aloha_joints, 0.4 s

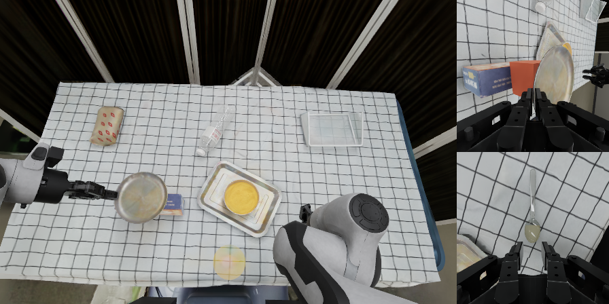R joints -28 -18 40 -172 29 156 7, 302 -234 88, 0 0 -100, -93 -37 0, 26. L joints 3 -5 29 -146 -41 109 11, 365 306 190, 3 -74 -67, -1 -67 74, 4. Camera 226 23 843, 39 -3 -92, 3 -100 4
[0.044, -0.082, 0.512, -2.541, -0.709, 1.898, 0.190, 0.05, -0.494, -0.309, 0.700, -3.006, 0.504, 2.716, 0.122, 0.30]

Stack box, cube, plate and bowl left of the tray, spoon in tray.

[0.041, -0.024, 0.514, -2.522, -0.750, 1.899, 0.237, 0.00, -0.492, -0.310, 0.701, -3.010, 0.505, 2.719, 0.123, 0.30]
